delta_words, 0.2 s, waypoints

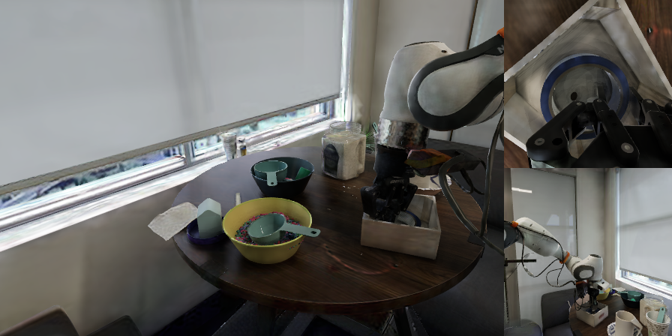R 239 368 530, -15 98 -11, -88 -18 -45, 33. Camera 393, -3 38 92, 100 7 0

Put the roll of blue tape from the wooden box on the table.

R left 5 down 4 near 5 ccw 1 tipleft 2 close 33
